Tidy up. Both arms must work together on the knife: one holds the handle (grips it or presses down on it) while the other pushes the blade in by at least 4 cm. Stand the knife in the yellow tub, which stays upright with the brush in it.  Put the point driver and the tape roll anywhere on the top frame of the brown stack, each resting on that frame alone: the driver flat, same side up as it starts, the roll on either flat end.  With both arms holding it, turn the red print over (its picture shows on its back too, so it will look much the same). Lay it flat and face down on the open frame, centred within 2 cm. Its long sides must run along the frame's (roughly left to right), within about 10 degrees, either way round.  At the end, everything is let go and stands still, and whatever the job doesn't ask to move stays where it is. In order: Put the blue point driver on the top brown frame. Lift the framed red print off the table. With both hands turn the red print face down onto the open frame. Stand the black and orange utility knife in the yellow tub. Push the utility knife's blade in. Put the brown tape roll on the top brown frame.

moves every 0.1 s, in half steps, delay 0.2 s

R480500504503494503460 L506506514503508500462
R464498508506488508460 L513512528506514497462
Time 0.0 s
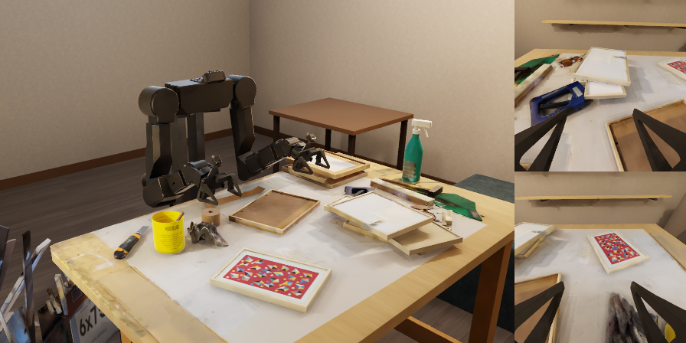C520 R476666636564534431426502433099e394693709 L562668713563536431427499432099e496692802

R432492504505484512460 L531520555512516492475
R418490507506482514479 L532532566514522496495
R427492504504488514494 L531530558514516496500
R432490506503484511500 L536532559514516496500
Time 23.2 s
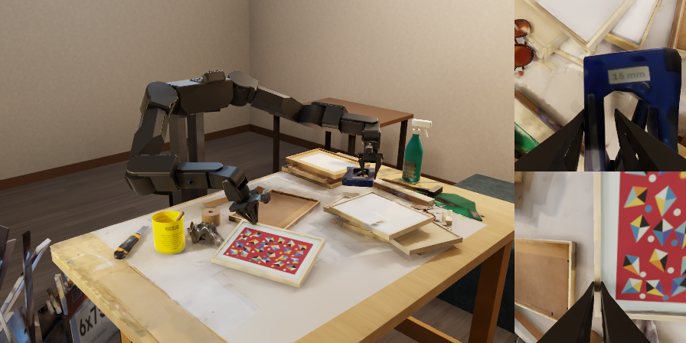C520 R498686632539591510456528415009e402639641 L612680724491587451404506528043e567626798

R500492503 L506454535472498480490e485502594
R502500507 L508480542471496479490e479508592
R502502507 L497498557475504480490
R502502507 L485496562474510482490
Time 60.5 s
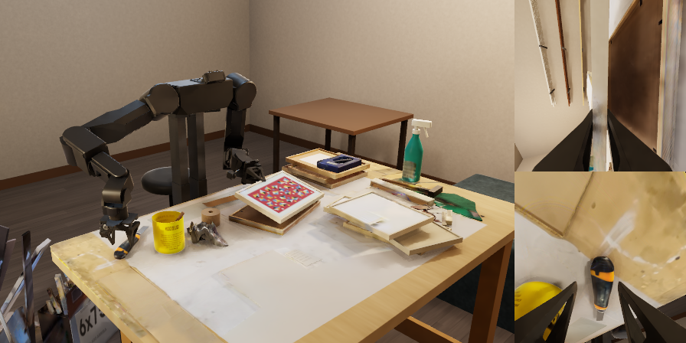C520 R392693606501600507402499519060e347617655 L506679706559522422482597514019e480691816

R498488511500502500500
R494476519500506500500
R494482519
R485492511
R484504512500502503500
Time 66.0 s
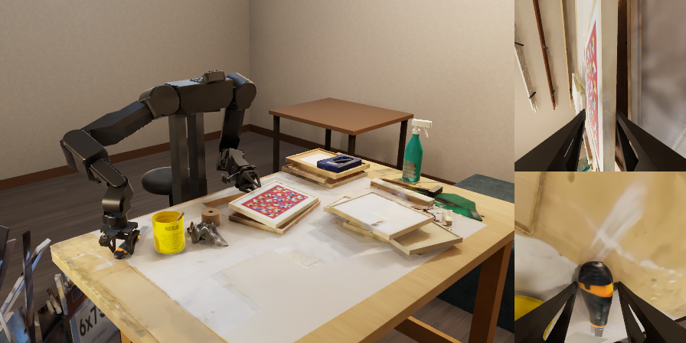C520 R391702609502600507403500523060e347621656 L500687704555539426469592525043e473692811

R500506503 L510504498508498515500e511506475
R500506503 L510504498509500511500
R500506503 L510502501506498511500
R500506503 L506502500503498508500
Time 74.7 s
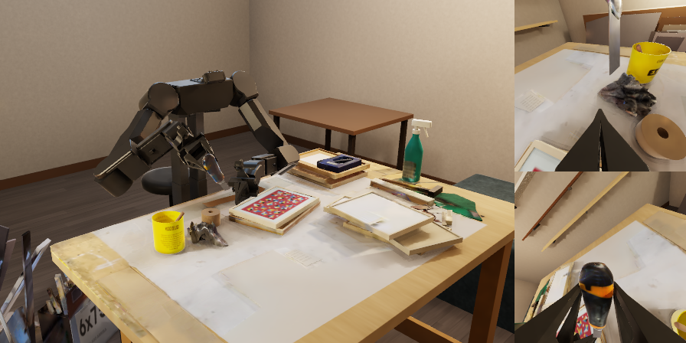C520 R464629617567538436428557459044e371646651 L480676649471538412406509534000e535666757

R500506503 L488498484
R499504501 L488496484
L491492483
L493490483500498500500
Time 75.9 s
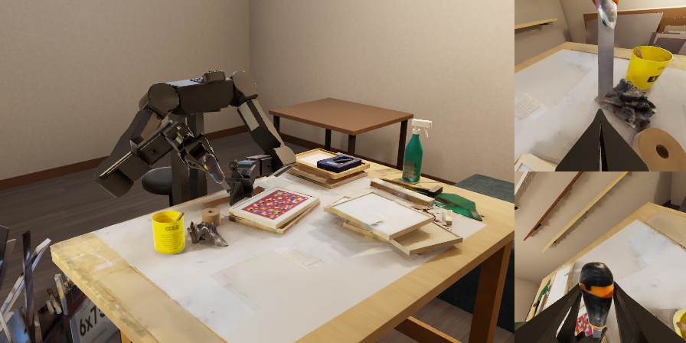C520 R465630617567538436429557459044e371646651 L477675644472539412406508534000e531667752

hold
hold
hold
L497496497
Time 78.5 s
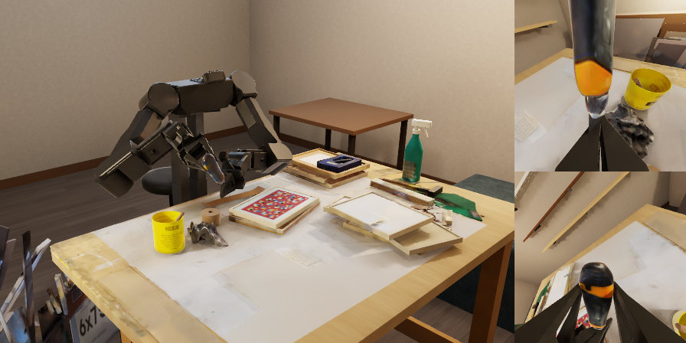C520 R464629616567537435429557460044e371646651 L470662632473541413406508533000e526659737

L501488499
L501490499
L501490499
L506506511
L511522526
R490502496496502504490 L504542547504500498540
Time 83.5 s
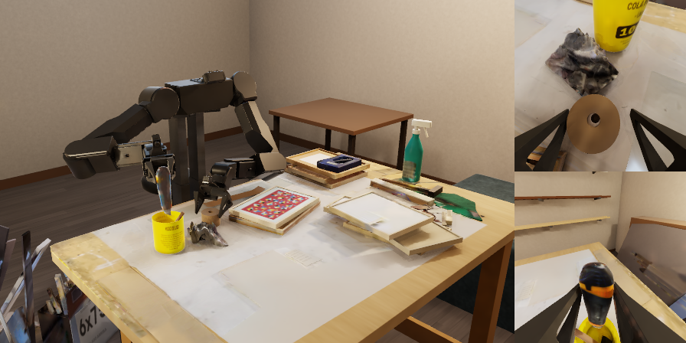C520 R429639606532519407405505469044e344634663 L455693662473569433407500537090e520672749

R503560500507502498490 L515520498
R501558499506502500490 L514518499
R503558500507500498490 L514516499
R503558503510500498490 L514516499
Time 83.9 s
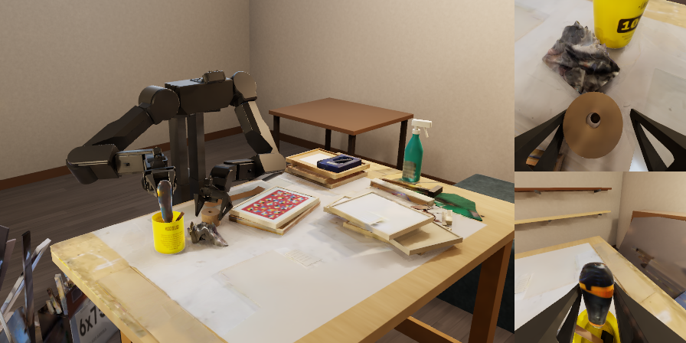C520 R429650606531523408405505469044e344640666 L455695662474569433407500537090e520673750

R500546503508502500490 L511512499
R504534501 L508506500
R507532504
R507536507507500498490
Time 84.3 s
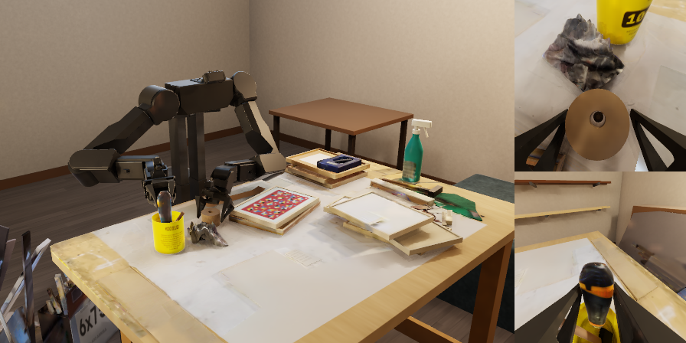C520 R428658605531525408405505470044e345644669 L456697662475570434407500536090e520673750

R506536508507500498490
R508526510
R508528510507498498490 L501500499500500500460
R509526508 L501500499500500500460
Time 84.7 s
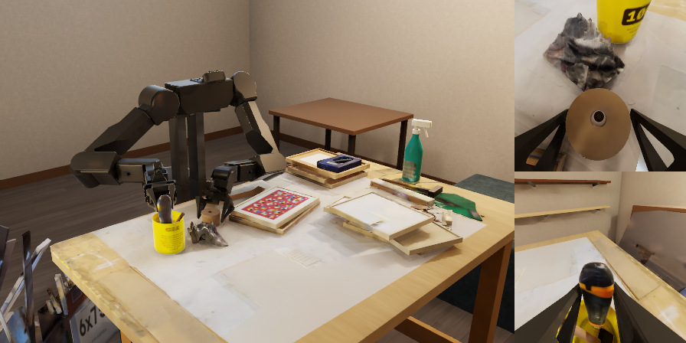C520 R428661605530526408405505470044e345646670 L457697662475570434407500536090e521673750

R505528507 L500500500500500500460
R505528507 L500500500500500500460
R505524507 L500500500500500500460
R505518507 L500500500500500500460
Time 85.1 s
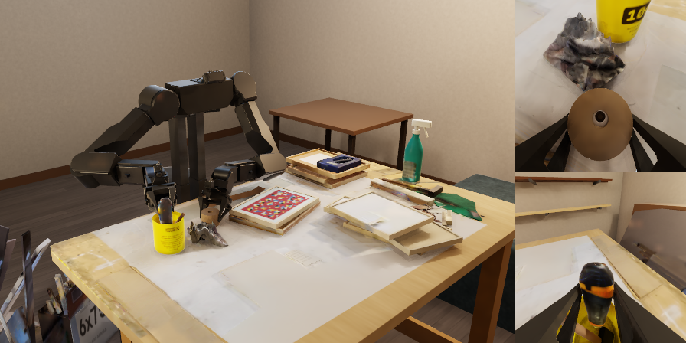C520 R428664605531526409405505469044e345647670 L457697662475570434407500536068e521673750

R506514508504500498521
R506514508503500497521
R506512508503500497519
R506516508506500497500
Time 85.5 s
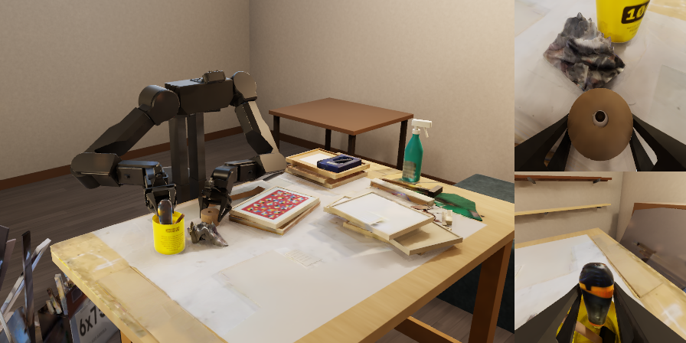C520 R428664605531526409405505469052e345648671 L457697662475570434407500536068e521673750

R505512507
R502508504
R502506504
hold
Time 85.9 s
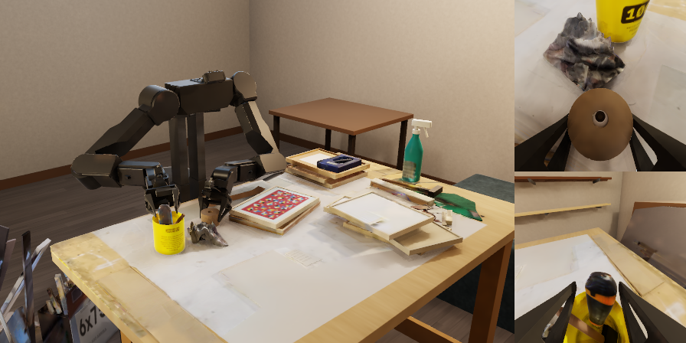C520 R429666606531527409405507469062e345649671 L457697662475570434407500536068e521673750

hold
hold
hold
hold
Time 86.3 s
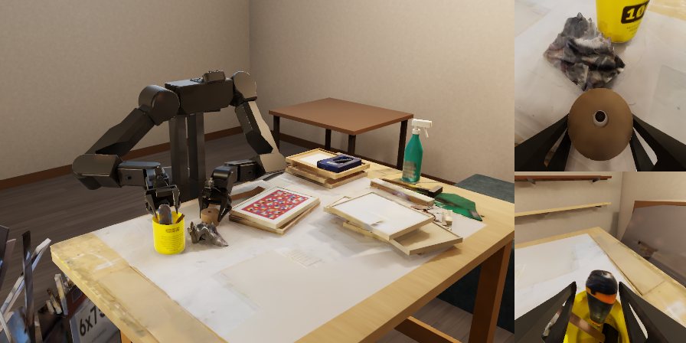C520 R429666606531527409405507469062e345649672 L457697662475570434407500536068e521673750

R495492517 L500476500
R488482535 L500452500
R491468546 L500428503
R491450543 L499404501492502506490
R491440537492496500500 L500390500489500509490
R492442530493496502500 L512404516492496512490
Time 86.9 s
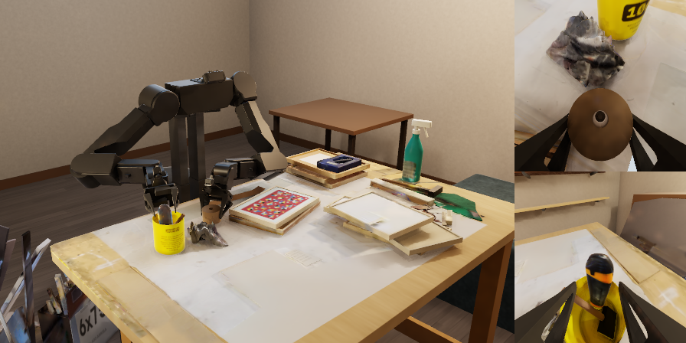C520 R426667613530531410405509471062e343648674 L458693664477574436406500535068e522672749

R496448526493496502500 L521416530494494513490
R494450522492498500500 L530424541494494513490
R499466516494496500500e493490502 L517444526493498510490
R503476508494496500500e496498504 L514446529492498512490
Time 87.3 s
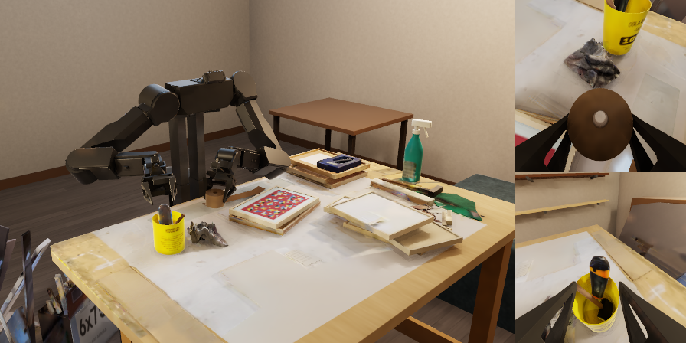C520 R424660618530530409404508472062e341644673 L462679667476572435405496530068e525670750

R499482499493500499500 L523446540495494514490
R501484499 L537436549494490516490
R500486500 L520456534495494512490
R500486500 L513452533494498513490
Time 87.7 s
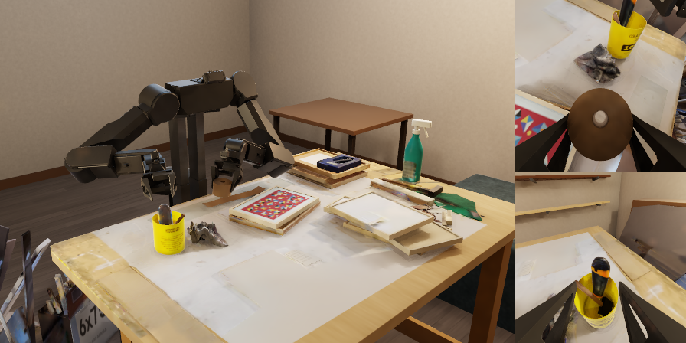C520 R424658620531530410405507470062e340643674 L469671673475569433404490525068e530670755

R501490501 L522446541497496516490e528488523
R500494500 L538438550494490516490e540482533
L526454534493496507490
L519444530490498508490
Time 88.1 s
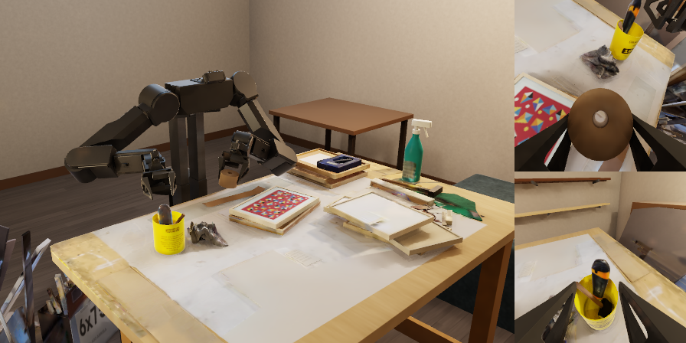C520 R424657620531528409405507470062e340643674 L474666681473568432404481519068e534670762

L523440537495494512490
L537432549494492513490e538474529
Re502512507 L524450533492496509490e538470521
Re500512508 L527450533490496505490
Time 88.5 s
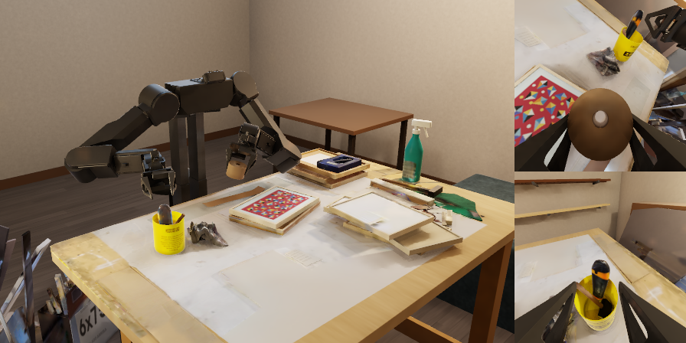C520 R424656620531528409405507470062e340643674 L480660688472567431405474514068e539667767

R499506499 L528450541493494510490
R499504499 L537440552492492512490
R500504497 L523458537493496507490e533470529
L522464536492496506490e534468536
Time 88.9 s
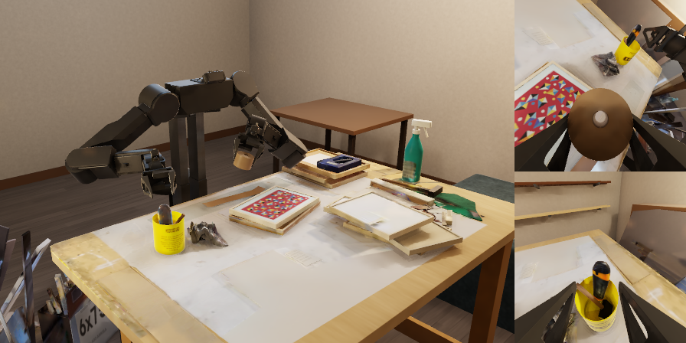C520 R424656620531527409405507470062e340645675 L488652695472564429406468509068e545663773

L532466548496498504490
L543460557495494509490
L529466537493494505490
L523478540493496505490e515484562
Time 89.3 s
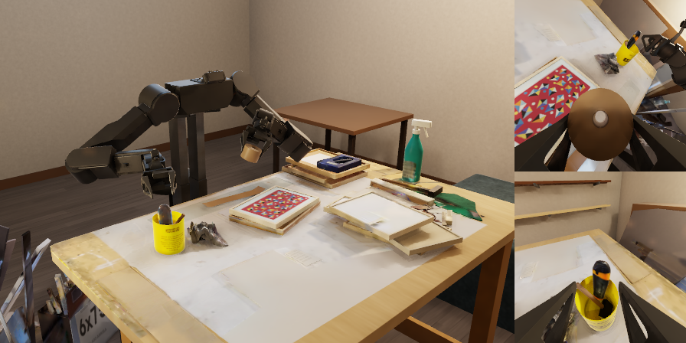C520 R424656620531527409405507469062e340645675 L493649702471563428407463505068e551658781

L532480548495498506490e510480587
L556484564497492503490
Re500512508 L532484539497494503490
Re500512508 L526488537494498500490
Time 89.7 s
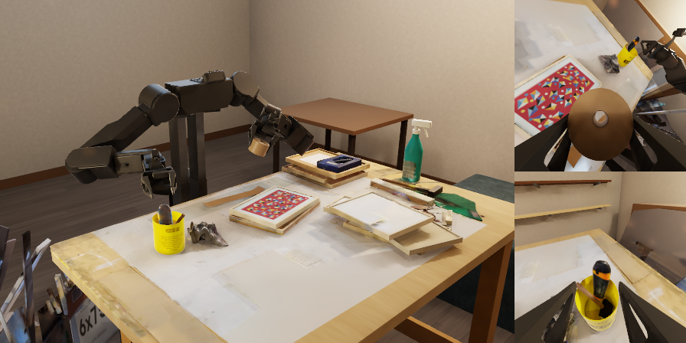C520 R424656620531527409405507469062e340645675 L502645712471561427409459502068e553655798

L529492545493502502490
L557506562500492503490
L540502539500492500490
L543504530499492499490
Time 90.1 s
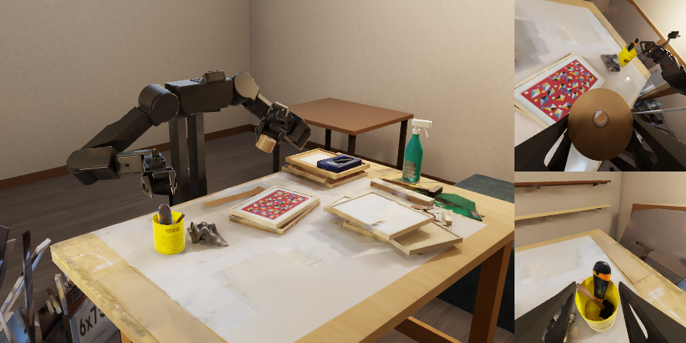C520 R424656620531527409405508469062e340646676 L508645721469559426410456503068e551653816

L542506537
L558522558506494500490
L546512536504492498490
L540510533501492499490
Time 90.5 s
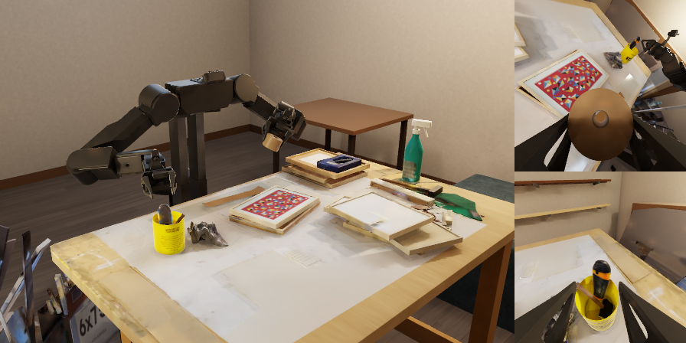C520 R424656620531528409405507470062e340646676 L515646729470559425410456502068e546646835

L538508542
Re502510507 L553526561506494497490
Re500510508 L543514536503492497490e468480544
L537510533500494497490e461496537
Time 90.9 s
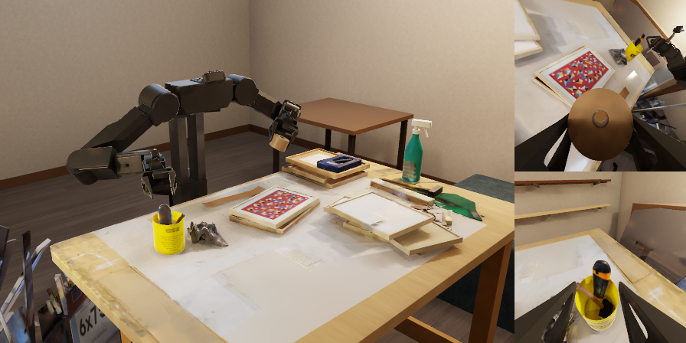C520 R424656620531527409405507469062e340646676 L523650738472560425409458500068e540638849

R500504503 L536506543497498494490
L548522560503492497490
L537510536500492497490
L536512535498490496490
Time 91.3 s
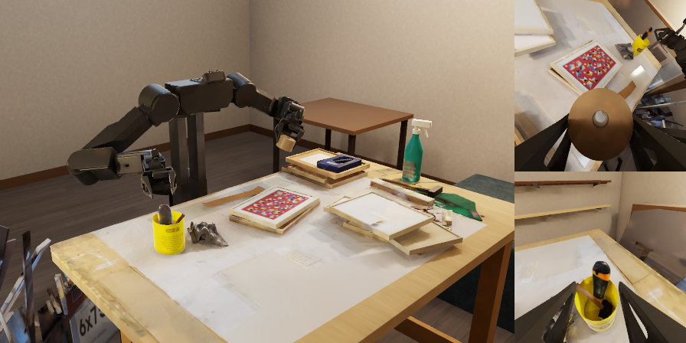C520 R424656620531527409405507469062e340647677 L529653747474562426408461499068e532633859

L537512549499496489490
L546522563501490493490
L535514539501490496490
L533512541501492493490
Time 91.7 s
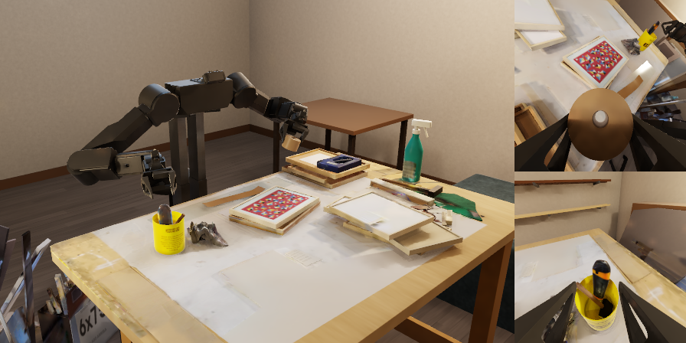C520 R424656620531528409405507470062e340647677 L535656756479564426406466498068e523635865

L531514552501496487490
Re502510507 L546522566501488490490
Re503512508 L531514544500490494490
L532514545501492493490
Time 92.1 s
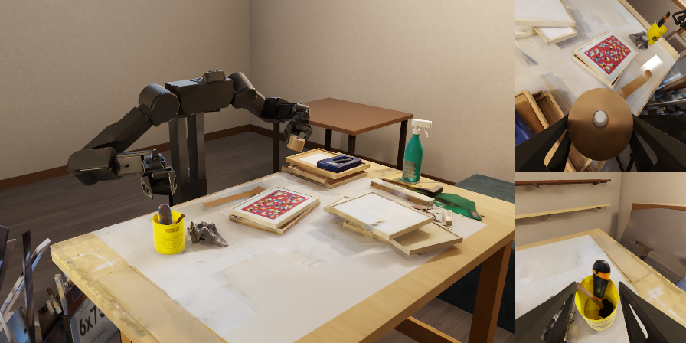C520 R424656620531527409405507469062e340648677 L541659765484566426404472495068e514636869

L531514555502496489490
L545524570502488489490
L532516545501490493490e465516506
L529514545500490494490
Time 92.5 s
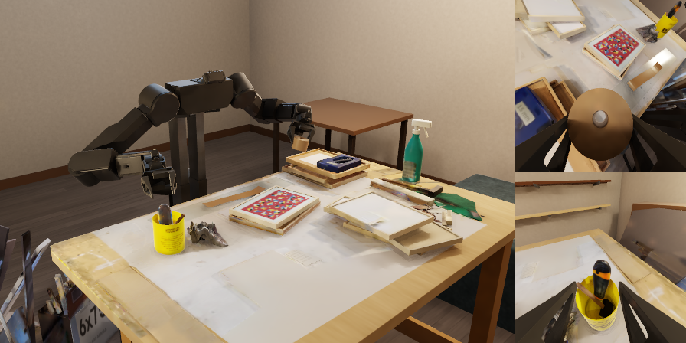C520 R424656620531527409405508469062e340649678 L547662775490568427402479494068e507638871

L531514552501496487490
L543520569502490489490
L529516548501490496490
L529514548501490493490
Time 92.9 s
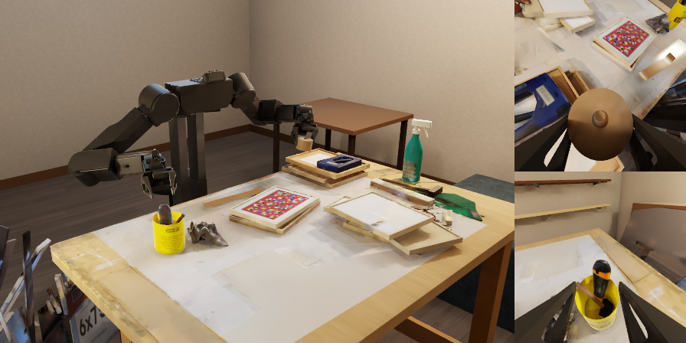C520 R424656620531528409405507469062e340649678 L552665784497569428401486492068e502640872

L530516556502494489490
Re502510507 L541520572501490490490
Re503512508 L528514550500490494490
L526518543500490494490
